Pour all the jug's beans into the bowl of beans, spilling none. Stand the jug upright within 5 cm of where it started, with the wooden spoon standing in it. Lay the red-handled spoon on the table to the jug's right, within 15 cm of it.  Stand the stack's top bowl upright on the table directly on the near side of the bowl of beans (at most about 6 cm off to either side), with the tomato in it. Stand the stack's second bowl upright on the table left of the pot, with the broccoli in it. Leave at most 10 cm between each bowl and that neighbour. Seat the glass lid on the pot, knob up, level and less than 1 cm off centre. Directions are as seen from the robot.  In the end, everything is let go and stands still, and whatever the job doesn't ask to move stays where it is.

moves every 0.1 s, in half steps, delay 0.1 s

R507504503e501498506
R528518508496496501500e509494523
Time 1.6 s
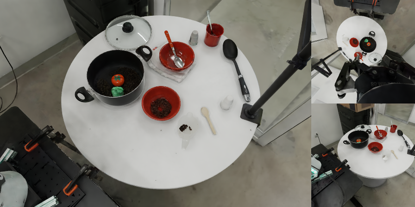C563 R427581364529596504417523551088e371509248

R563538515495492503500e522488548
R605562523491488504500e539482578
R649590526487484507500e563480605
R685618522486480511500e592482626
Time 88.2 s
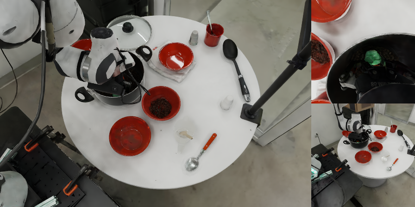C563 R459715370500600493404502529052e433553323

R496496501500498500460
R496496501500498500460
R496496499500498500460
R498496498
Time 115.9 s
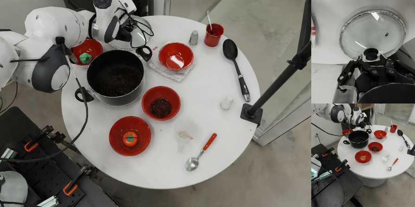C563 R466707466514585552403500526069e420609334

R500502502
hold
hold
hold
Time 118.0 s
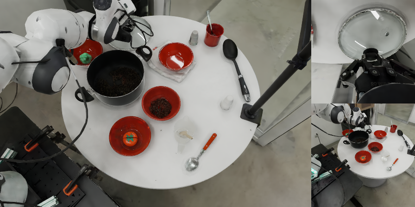C563 R466707466514584552403500525045e420608334

hold
R502474502
R502448502
R502404502
R503360504
R502334491
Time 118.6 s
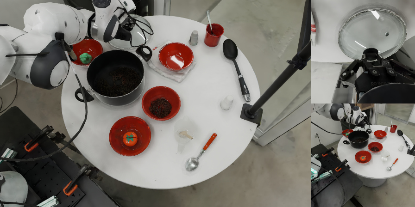C563 R466701467513584553403500525045e422599335

R499322474500498500490
R493344436498496500490
R488370404498492502490
R481410381496488501490
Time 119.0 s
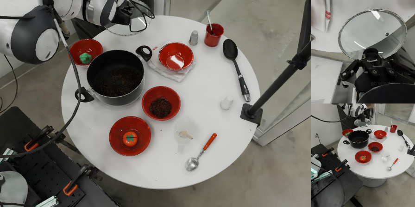C563 R468677465513583555403500524045e426576334

R474448367494484501490
R472472367496482499490
R474474379500482498490
R480470365502480498490
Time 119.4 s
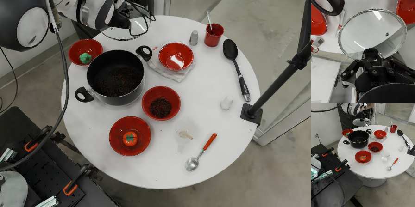C563 R465674446508585553401499517045e432557325

R482464346502478498490
R484460326504476497490
R487460311504474497490
R486460307503474495490
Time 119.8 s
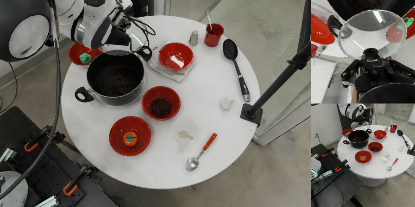C563 R461674418500585553400498504045e442546308

R487462311503474495490
R489474333505478495490
R494484354507482494490
R499494400507490494490
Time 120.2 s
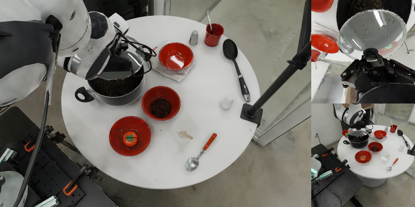C563 R458674392494586551400498493045e449539293

R506498440507494496490
R511490485509498496490
R518478517509500494490
R525474533511502494490
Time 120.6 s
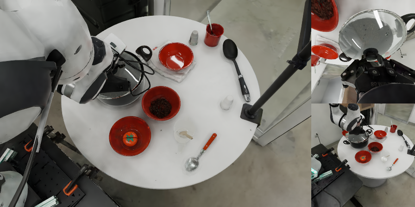C563 R455678380492586550401497490045e452538286

R528472537509502494490
R530472537509502494490
R530474537509502494490
R527476533507502494490
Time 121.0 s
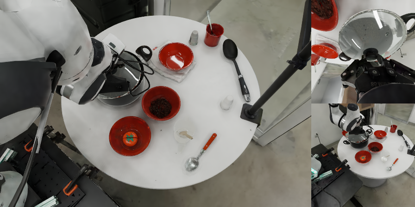C563 R456676382493585552401498490045e452538285

R521484524505502497490
R514492516
R504498507
hold
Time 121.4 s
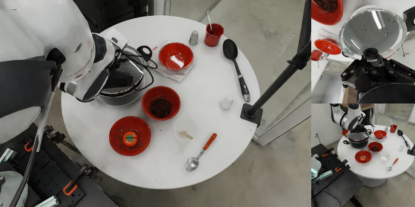C563 R459674385495584554400501490045e452538286

R496504499
R496504499
R498504498
R498504498
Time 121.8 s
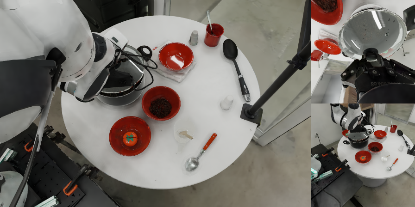C563 R459674385495584554400500491045e452538286

R498504498
R498504498
R498504498
R498504498
R500504498
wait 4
R504516497
R505530495
R503536495
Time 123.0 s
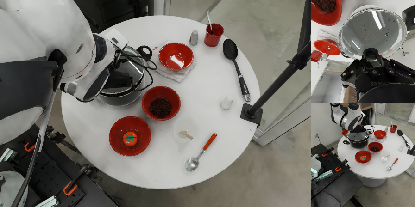C563 R458675384495584554400499491045e452539286

R504536501
R504530507
R506526511
R506518511
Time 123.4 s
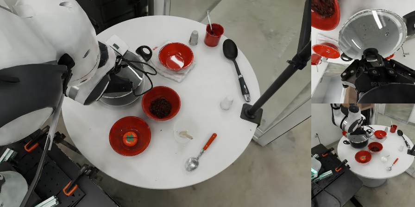C563 R458680383494585553400498491045e453542287

R506510511
R506506507
R507506505
R507506505502498498527
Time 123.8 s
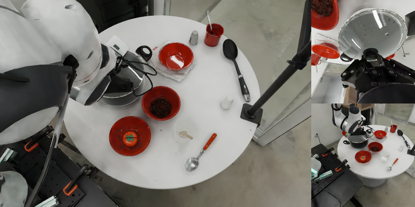C563 R458681384494584554400499491045e454543288

R505506503502498498527
R503504504502500498527
R498506498498500500520
R495510495496500503511
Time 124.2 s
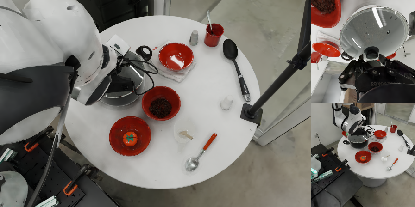C563 R459680385496583555400501491070e454544289

R496510493
R498510492
R499508494
R499504496
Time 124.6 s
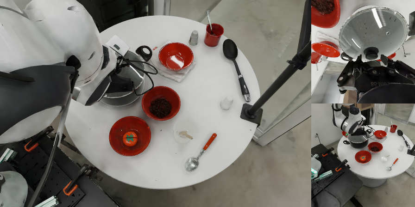C563 R459681385495583555400500491073e454544289

R499502496
hold
hold
hold
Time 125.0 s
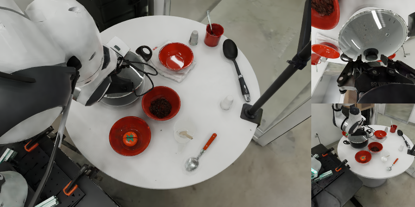C563 R459682384495584554400500491073e454544289

hold
hold
R500496500
hold
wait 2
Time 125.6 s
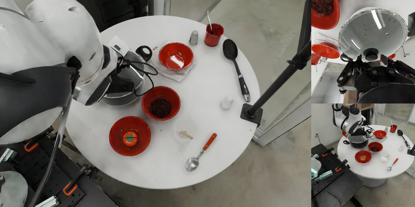C563 R459682384494584554400499491073e455544289

hold
R499480488
R501462475
R502430461
